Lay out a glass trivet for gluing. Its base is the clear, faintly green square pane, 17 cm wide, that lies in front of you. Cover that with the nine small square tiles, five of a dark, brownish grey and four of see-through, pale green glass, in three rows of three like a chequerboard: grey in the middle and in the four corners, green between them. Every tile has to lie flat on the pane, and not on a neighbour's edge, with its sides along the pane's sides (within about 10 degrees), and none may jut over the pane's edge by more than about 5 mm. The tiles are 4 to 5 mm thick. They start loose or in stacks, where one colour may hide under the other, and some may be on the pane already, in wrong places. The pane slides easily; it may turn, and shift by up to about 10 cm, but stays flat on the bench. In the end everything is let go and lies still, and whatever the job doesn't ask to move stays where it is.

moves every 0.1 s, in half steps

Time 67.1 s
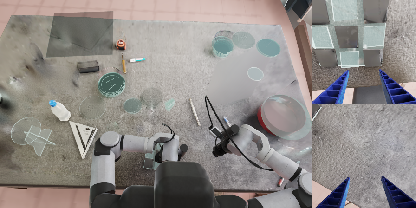C564 R589785318490598514580500559062e635700263 L519800303500600501599500487061e455727306

L424412536506500500500e419428516
L415414540508500497500e410420506
L403432547508502497500
L395448548508502497500
L389474548506500498500
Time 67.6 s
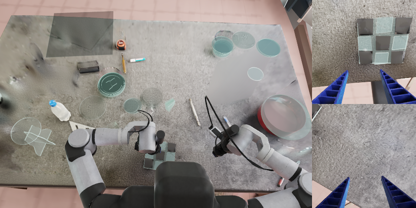C564 R589785318490598514580500559062e635700263 L493783315501600507599500487063e430711303

L385492548506500500500
L383500547506498500500
L385500548506498498500
L387502548506498500500
L391502546506498500500
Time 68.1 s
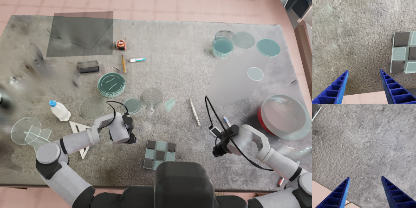C564 R589785318490598514580500559062e635700263 L463782328501599513599500486063e409704288

L401500541506498498500
L407500541506496500500
L424502534
L436502527502498498500
L457500519
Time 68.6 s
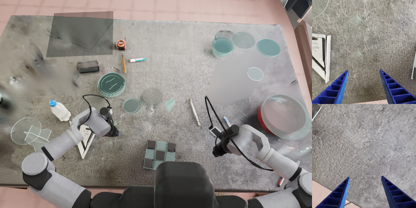C564 R589785318490598514580500559062e635700263 L443782337502599516599500486063e402700279

L471500512
L490500507
L496500502
hold
hold
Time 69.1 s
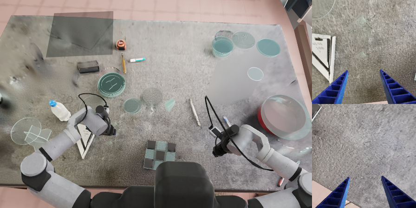C564 R589785318490598514580500559062e635700263 L439782338502599516599500487063e401699278

hold
hold
hold
hold
hold
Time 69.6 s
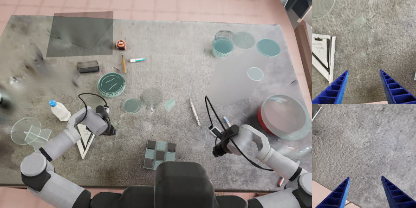C564 R589785318490598514580500559062e635700263 L440782338502599516599500487063e401699278

hold
hold
hold
hold
hold
